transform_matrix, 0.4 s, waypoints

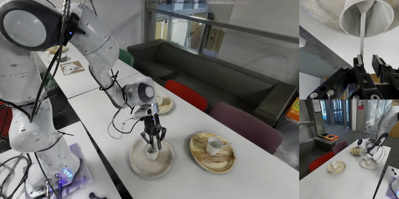R 383 -232 143, -23 -62 -75, 94 -34 0, 23. Camera 100 -523 765, 48 61 -63, 80 -60 3
matrix: 0.259 0.939 -0.226 0.383 0.706 -0.344 -0.619 -0.232 -0.659 0.001 -0.753 0.143; gripper: 0.023

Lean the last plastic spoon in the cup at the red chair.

matrix: 0.279 0.935 -0.220 0.407 0.736 -0.355 -0.576 -0.178 -0.617 -0.001 -0.787 0.223; gripper: 0.022
